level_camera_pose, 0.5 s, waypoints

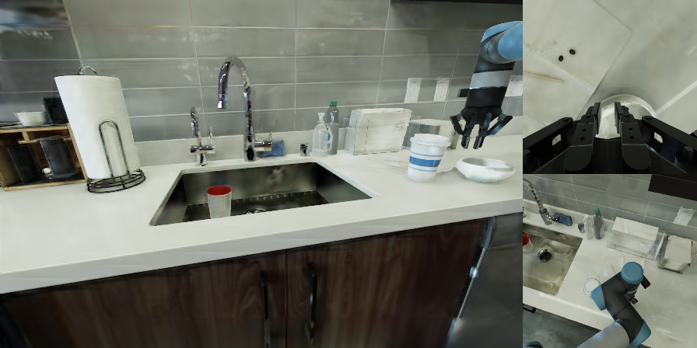R 636 144 633, 0 100 0, 87 0 -49, 18. Camera 239, -1 33 94, 100 4 0
R659536408500600500587500451018

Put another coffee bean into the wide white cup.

R653547431500600500552500414018
